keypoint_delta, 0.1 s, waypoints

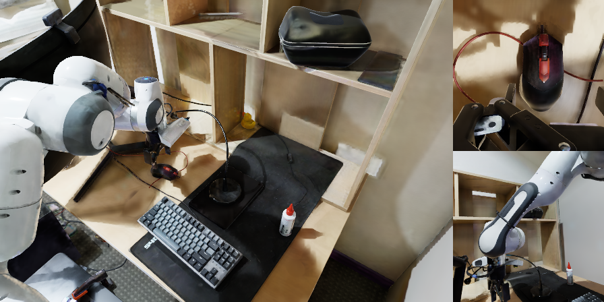R -249 804 820, 1 100 -2, -43 -2 -90, 86. Camera 886, 0 68 74, 100 0 0

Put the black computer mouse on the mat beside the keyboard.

R502534505498497501500502510
